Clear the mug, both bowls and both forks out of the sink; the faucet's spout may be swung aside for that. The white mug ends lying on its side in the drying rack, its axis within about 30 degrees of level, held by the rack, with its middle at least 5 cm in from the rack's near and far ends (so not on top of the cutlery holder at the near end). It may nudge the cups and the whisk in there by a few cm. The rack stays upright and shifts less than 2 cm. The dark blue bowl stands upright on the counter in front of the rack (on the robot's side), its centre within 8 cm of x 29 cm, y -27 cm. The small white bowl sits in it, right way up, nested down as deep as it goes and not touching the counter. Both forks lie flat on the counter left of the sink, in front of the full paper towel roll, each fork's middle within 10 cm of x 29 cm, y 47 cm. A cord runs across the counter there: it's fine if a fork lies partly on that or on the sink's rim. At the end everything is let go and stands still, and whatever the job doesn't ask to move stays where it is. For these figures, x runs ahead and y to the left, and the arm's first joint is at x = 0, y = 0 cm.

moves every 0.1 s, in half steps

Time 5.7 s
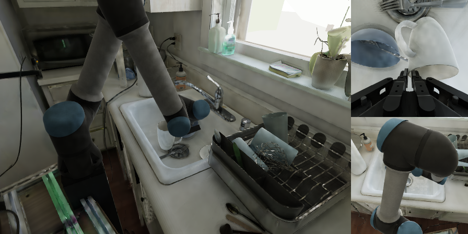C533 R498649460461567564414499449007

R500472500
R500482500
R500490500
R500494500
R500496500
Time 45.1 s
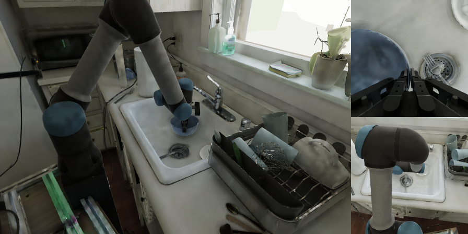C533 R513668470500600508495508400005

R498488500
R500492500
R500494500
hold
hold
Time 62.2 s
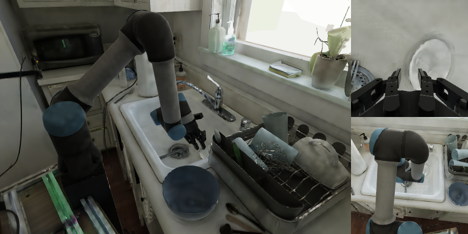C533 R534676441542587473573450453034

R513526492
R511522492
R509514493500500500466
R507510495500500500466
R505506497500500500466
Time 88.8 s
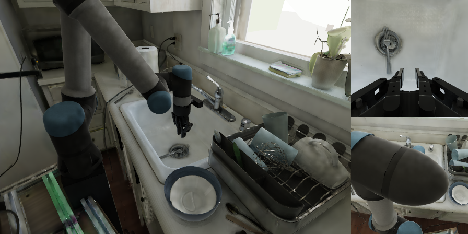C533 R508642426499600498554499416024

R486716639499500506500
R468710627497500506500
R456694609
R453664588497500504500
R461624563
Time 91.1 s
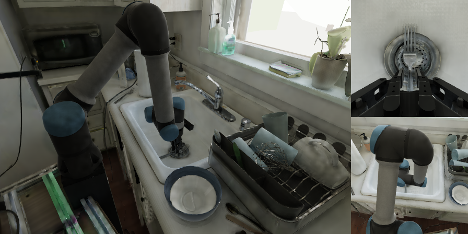C533 R500686448496600497555500417024

R500508498500500500476
R500504498500500500476
R500502498500500500476
hold
R500500498500500502485
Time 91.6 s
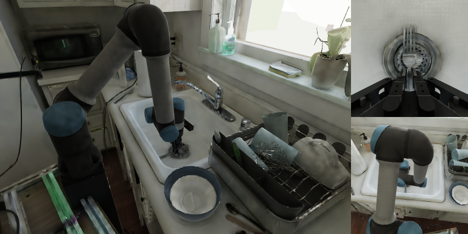C533 R500687448496600497555500417010

R498496498500500502490
R498496498500500502490
R498494498500500500490
R498494498
R500494500
R500494500
R500496500
R500484500
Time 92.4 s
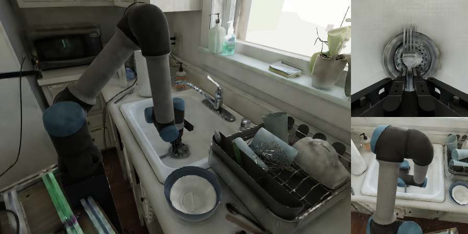C533 R500687447496600497555500417010

R502472500
R502462500
R500456500
R500452500
R498464500
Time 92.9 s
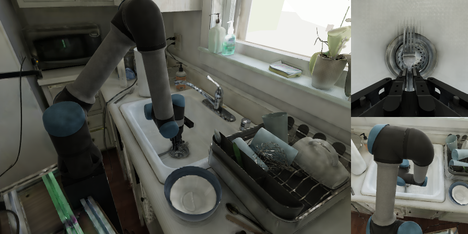C533 R500681448496600497555500417010

R498476500
R498486500
R498494500
hold
hold
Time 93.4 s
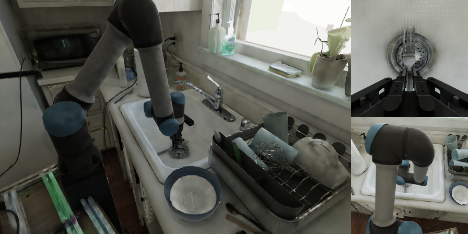C533 R500679447496600497555500417010

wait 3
R499490508500498500490
R492460525500490498490
R480416552501480494490
R460364581501466490490
R432316605502456486490
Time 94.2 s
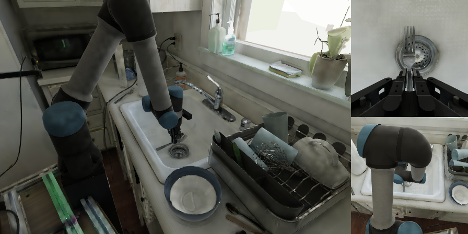C533 R498670453498600497561499421010

R400280617503446482490
R412320592502456484490
R388308589502452484490
R368304578505450482490
R349294569505448482490
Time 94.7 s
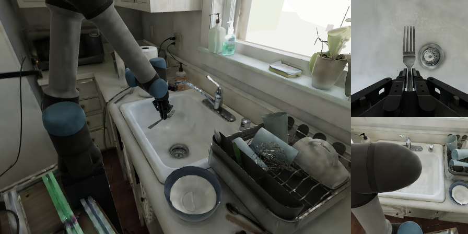C533 R483640468507600499579494439010

R376340549504458486490
R374352534504460486490
R386376520504466488490
R405400513503472492490
R432432506503480494490
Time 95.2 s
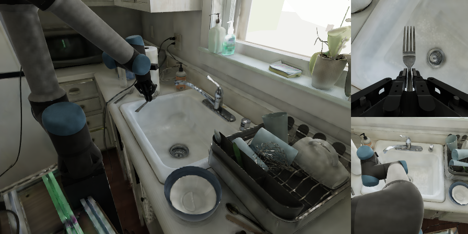C533 R465618474513599503589490455010

R459458502501488496490
R478480501500494498490
R490490501
R496496499
hold
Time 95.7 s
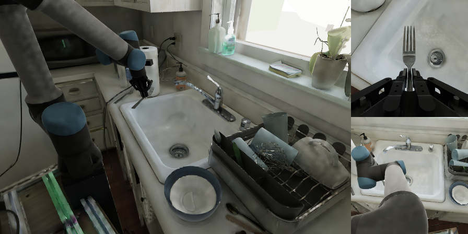C533 R461614474514599504590489459010

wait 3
R487502518
R451506562502498502490
R398514617
R337524666501498504490
R354522645
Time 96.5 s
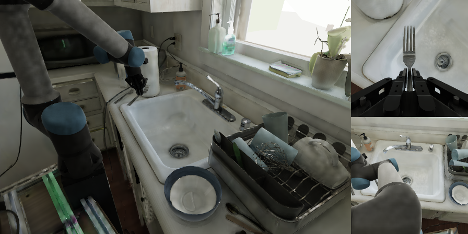C533 R451615485514599505591490459010

R316530655501498504490
R304536644
R319534620
R362528585
R412518552
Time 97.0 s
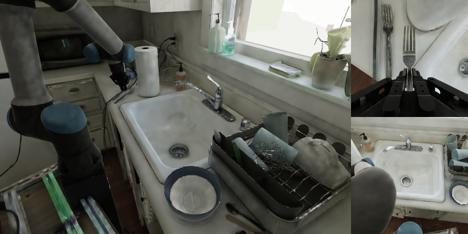C533 R425620505512599506591491460010

R452512527
R478508515
R491504507
R497504506
R499502504
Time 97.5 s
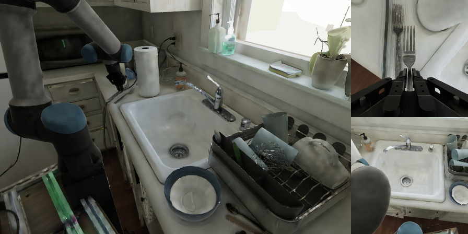C533 R421621507512599506591491460010

hold
hold
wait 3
R505508505
R508518513
R513526522
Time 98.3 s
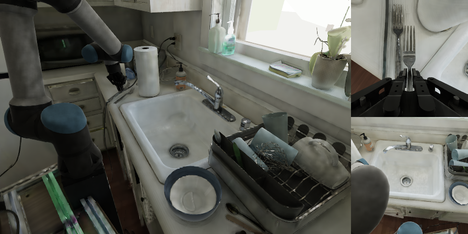C533 R421622508512599505591491460010

R514530526
R516532531
R516534533
R516534533
R516534533
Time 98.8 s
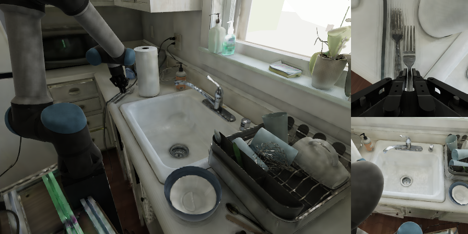C533 R423627512512599505591491460010

R514528526
R511530522
R508534515
R506536513
R505536511
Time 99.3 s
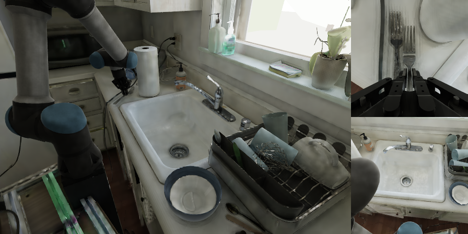C533 R425632515512599505591491460010

R505532509
R503528507
R501518504502498500514
R502512502502498500510
R500506500502498500510
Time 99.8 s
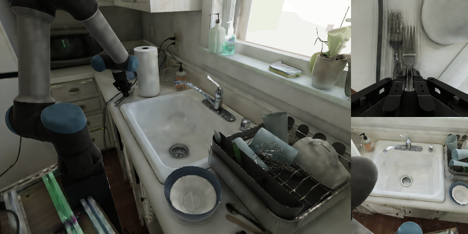C533 R425635516512599506591491460011

R500504500500500500510
R500504498500500500509
hold
hold
hold
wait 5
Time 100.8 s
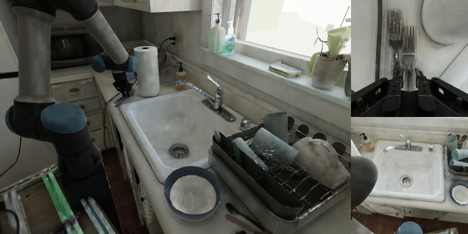C533 R425636516512599506592491461020

R498488498500500500540
R495476495500500500540
R493466493500500500540
R491456491500500500540
R490450488500500500540
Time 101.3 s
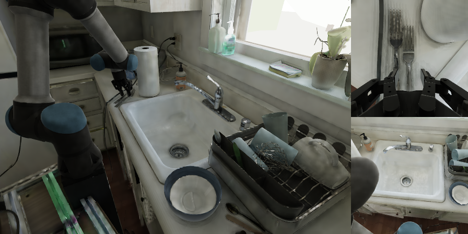C533 R425633515512599506591491461050

R490448488500500500540
R491458491502500500527
R493470493502500500524
R496480497502500500521
R496488499500500500510
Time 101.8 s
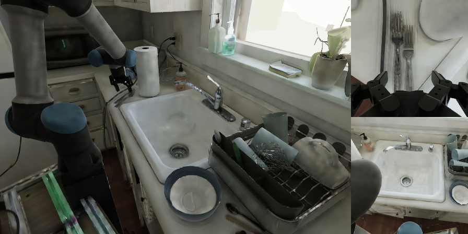C533 R424628514512599506591492460084

R498492500
R498494500
R498494502
R500496502
hold
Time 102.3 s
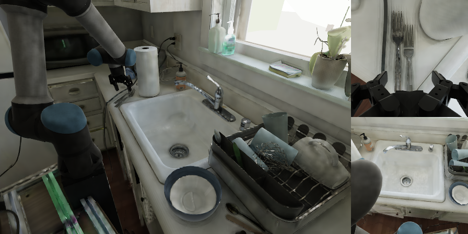C533 R423627513512599505591492460085

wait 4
R497470495
R489400478
R478334454
R476318444
R479352450
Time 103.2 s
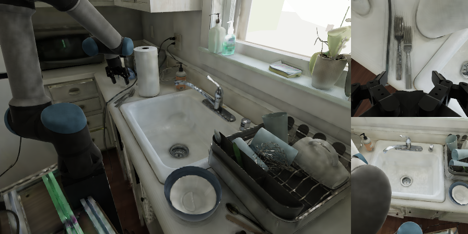C533 R422612510512599506591491460085

R485402464
R491446478
R495474489
R497488495
R498496498
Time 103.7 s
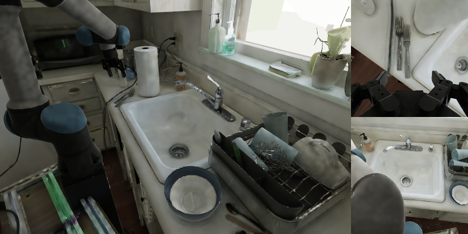C533 R420602506512599506591491460085

hold
hold
R502504502
R502504502
R502504502
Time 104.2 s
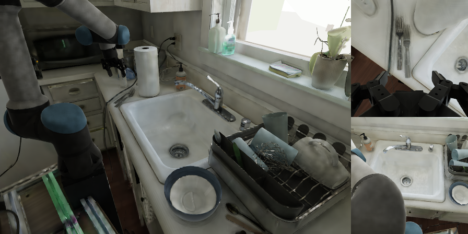C533 R420602506512599506591491460085

R502504502
R500504500
hold
hold
hold
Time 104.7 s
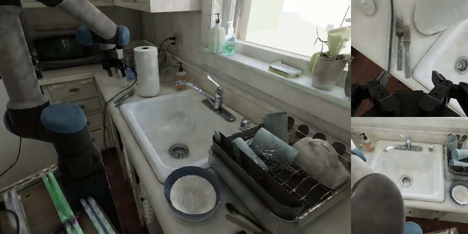C533 R420602506512599506591491460085

hold
hold
hold
hold
hold
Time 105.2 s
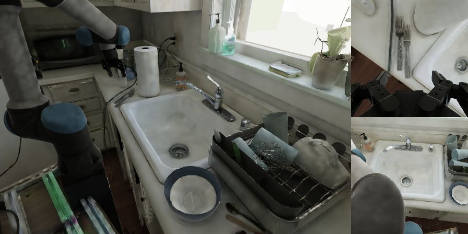C533 R420602506512599506591491460085

done
